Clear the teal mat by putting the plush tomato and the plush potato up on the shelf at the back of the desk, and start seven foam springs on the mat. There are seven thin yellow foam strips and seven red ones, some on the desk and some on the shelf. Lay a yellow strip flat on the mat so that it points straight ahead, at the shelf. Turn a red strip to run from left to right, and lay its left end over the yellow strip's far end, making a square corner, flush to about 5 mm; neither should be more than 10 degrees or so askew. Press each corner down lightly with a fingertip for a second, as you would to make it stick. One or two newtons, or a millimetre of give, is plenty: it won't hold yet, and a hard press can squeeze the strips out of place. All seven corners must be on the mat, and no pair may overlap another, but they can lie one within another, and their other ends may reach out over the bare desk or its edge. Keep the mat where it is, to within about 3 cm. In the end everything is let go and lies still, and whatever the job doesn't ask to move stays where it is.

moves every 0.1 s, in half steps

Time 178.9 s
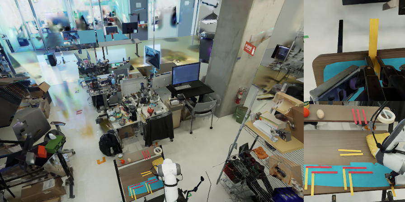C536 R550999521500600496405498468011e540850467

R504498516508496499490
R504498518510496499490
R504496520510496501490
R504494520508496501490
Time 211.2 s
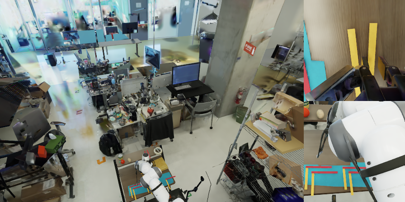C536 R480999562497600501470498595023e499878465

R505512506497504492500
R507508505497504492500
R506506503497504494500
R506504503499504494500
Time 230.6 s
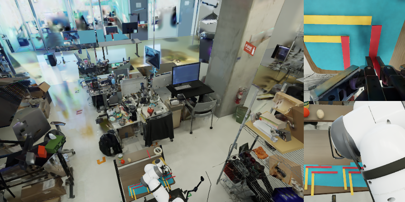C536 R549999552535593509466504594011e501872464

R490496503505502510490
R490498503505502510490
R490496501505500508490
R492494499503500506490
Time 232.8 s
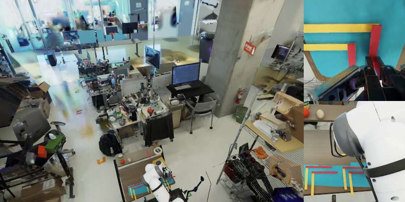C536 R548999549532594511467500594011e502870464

R502506496
R502504500
R502502502
R502502502
R502502502
R502502502
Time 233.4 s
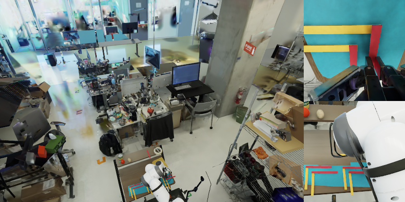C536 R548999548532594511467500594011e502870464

R502502502
R502502502
R502502502
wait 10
R500500502500500498514
R500498502500500498511
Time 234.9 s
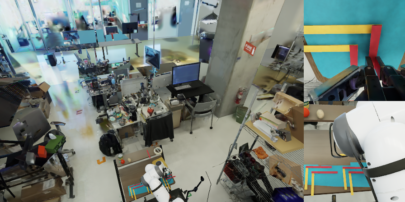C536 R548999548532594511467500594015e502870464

R500494504500500498511
R500488504
R494480503498500504500
R488470499495498511500
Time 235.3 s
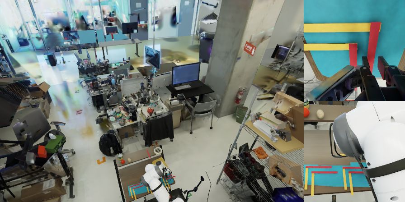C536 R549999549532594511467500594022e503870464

R475470492490498523500
R465470488486500536500
R454476481483502546500
R448476481481502552500
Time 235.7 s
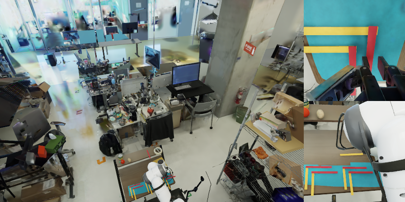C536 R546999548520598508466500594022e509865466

R442478482483500546478
R442482484486500536478
R442486484489500527481
R448490483492500519491
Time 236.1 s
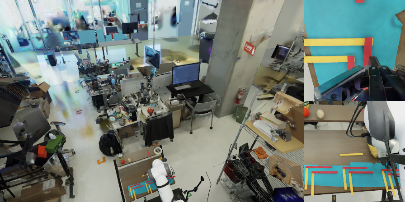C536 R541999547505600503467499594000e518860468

R456498482493500513500
R466502483493500509500
R472504485495500507500
R476506486495500507500
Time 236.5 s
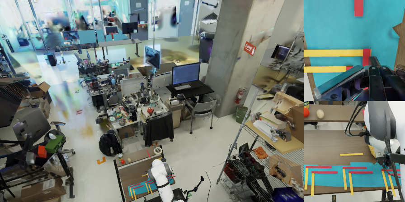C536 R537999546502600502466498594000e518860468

R483506488494502505500
R487508489494502505500
R491508491494502505500
R493508491494502505500
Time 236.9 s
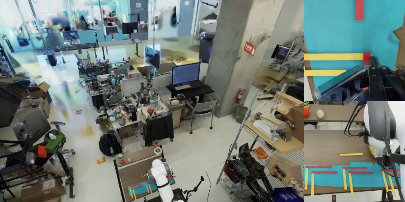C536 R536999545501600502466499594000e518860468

R493506493494502505500
R493506493
R491504495
R491504495
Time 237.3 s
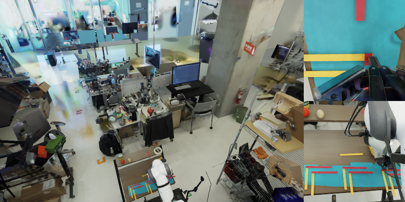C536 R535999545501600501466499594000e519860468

R492502497
R496500498
hold
hold
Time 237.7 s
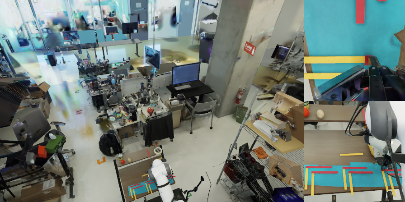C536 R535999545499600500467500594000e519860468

hold
R500504498
R500504496
R501506494
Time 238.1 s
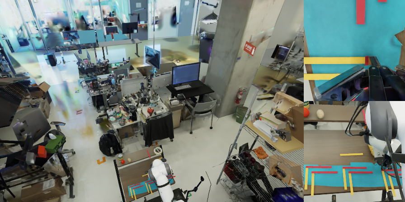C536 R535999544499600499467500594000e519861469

R502506496
R502506496
R504504496
R504504498
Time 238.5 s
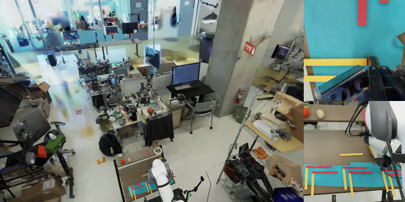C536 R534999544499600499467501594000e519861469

R504504498
R504504498
R504504498
hold
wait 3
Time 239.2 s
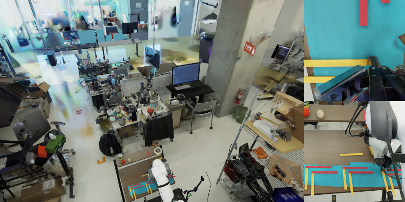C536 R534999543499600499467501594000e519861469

hold
hold
hold
hold
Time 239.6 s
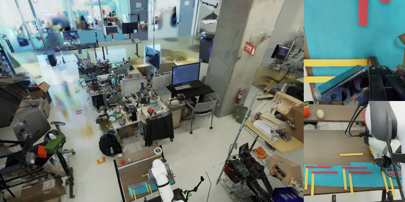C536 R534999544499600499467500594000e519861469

hold
hold
hold
hold
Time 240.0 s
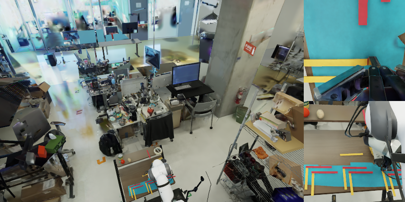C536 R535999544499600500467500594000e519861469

hold
hold
hold
hold
hold
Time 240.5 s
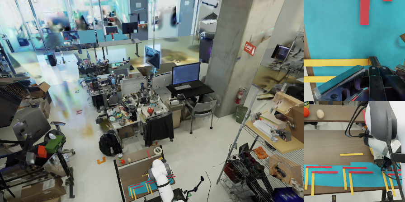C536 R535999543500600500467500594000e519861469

hold
R498496500
hold
R500496500
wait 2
R500490496
R501482492
R501470490
R501460490
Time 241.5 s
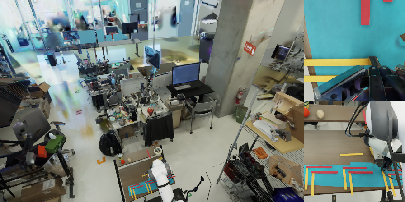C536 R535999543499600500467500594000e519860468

R488448497
R474440503
R446446507500496498500
R425456512
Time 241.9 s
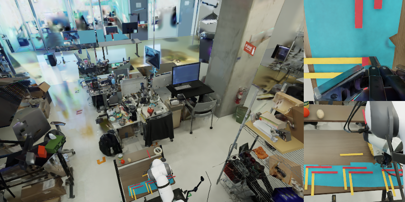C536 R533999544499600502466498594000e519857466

R415466513
R409476517496500496531
R410484525496500496531
R411488533496500496528
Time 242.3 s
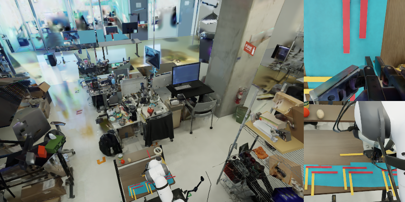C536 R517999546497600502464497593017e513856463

R435492531495500494518
R437498535495500492509
R433504537497500492500
R422506540497500492500
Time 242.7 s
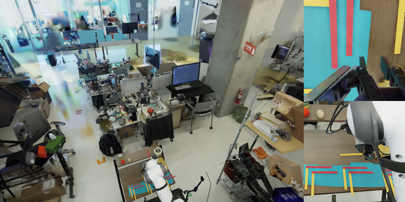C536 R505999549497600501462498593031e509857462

R435508535497500492500
R431514535497500492500
R429520537497500492500
R428522540497500492500
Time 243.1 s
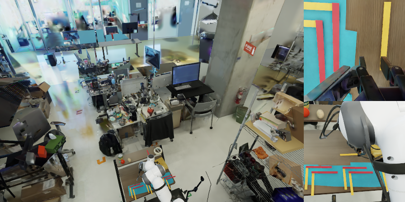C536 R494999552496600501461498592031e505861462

R443520534497500492500
R457532529497500492500
R470540523497502492500
R478542520497502492500
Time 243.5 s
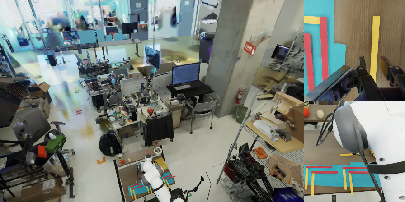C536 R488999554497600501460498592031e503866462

R484540518497502492500
R487534513497502492500
R491530511497502494500
R493526509497504494500
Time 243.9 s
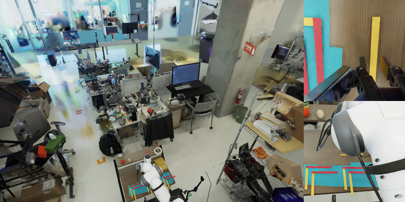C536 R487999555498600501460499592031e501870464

R493524509498504496500
R493522509
R491520511
R491518511
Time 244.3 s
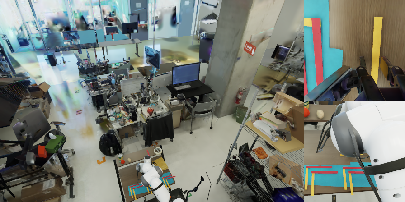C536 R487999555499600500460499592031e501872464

R491518511
R491516511
R493516511
R493516511
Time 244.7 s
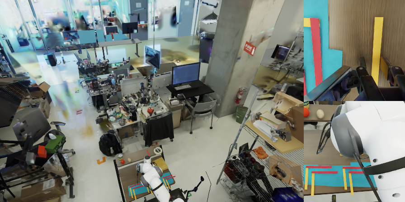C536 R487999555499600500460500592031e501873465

R493516511
R491516511
R491514511
R491512511
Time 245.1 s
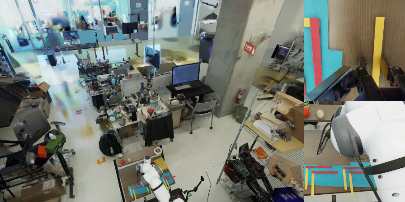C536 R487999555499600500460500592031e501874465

R491510511
R491508513
R493508511
R497506506
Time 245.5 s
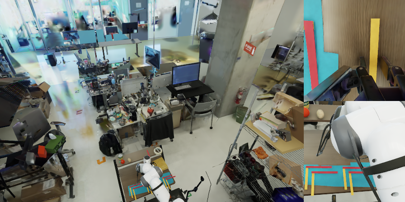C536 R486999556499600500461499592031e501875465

R500504502
hold
hold
R502502496
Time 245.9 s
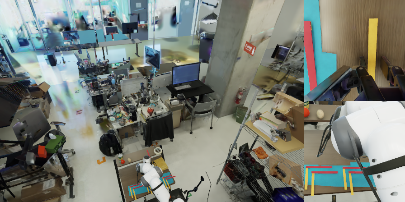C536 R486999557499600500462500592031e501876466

R502502496
R502502496
R502502496500500498469
R502502496500500498469
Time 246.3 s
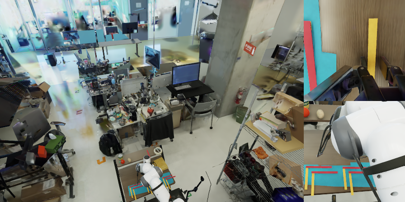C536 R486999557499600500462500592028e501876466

R502502496500500498472
R504502496500500498482
R505482493500500498489
R505462493500500498489
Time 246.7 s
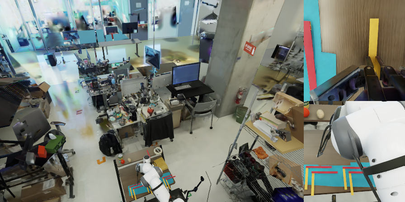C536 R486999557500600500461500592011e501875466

R517444486500488500489
R528426481500476500490
R541422472500460500490
R549422465500450502490
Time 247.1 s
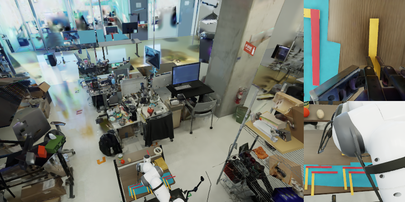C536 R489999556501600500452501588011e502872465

R554432460500444502490
R556442458500442504490
R554452456502442504490
R552458456503440506490
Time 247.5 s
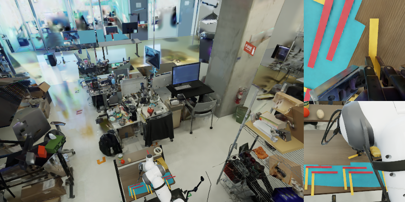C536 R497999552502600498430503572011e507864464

R552462456503440506490
R552464458505440506490
R552466460505440506490
R552466460505438506490
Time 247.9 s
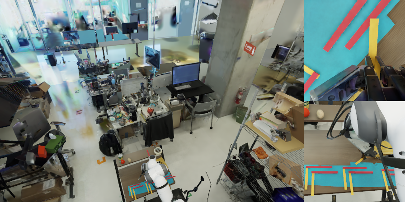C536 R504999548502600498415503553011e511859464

R552466460505438506490
R552466462505438506490
R552468462505440506490
R552470462507440505490
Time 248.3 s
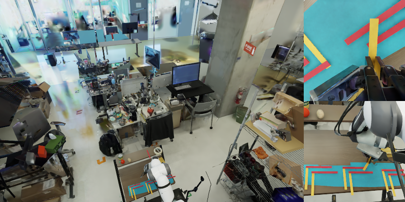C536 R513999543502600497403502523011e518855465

R552472462507440505490
R552474462507440505490
R553476464507440505490
R553478466507440505490
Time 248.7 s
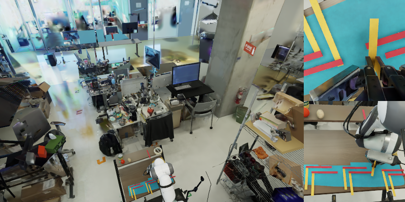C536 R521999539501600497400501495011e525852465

R553484466506440503490
R551490469506444503490
R536488476506458503490
R524496481508474503490
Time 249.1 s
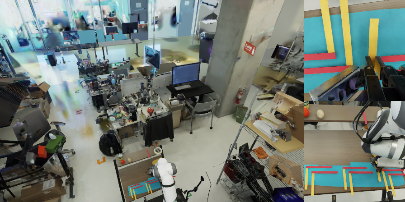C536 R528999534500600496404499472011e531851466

R515500488508484503490
R509504493508490501490
R510508495508492501490
R508504501508494501490
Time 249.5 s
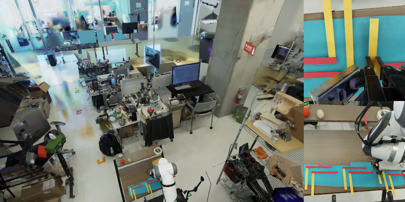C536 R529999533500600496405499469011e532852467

R508506503508496501490
R507506505508496501490
R507502507508496501490
R505502508508496501490
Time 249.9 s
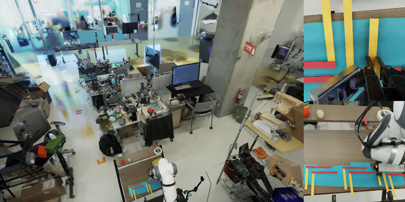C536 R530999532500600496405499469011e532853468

R505502510508496501490
R505502512508496501490
R505502512508496501490
R505498514508496501490
